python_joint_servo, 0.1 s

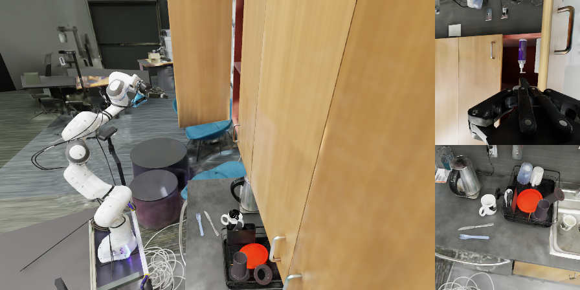R joints -37 -44 54 -86 -29 101 57, 401 233 723, 72 -64 -26, 66 75 -3, 1. Camera 81 -1112 1205, 37 77 -51, 90 -43 0
arm.servo_j([-0.645, -0.768, 0.945, -1.503, -0.502, 1.767, 0.987])
arm.gripper.move(0.001)

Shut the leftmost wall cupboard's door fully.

arm.servo_j([-0.936, -0.708, 1.169, -1.213, -0.479, 1.631, 1.000])
